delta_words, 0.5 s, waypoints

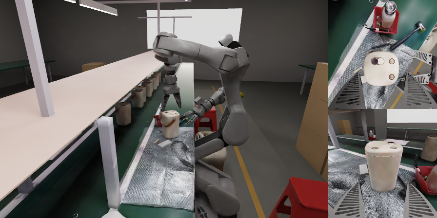R 137 576 1305, -83 47 -31, -35 0 94, 118. L 53 460 1264, 4 100 4, 92 -5 40, 119. Camera 665, 0 34 94, 100 0 0

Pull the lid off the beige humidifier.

R right 0 tipaway 0 open 2 L left 5 up 3 away 9 tipnear 2 cw 3 tipleft 2 open 1
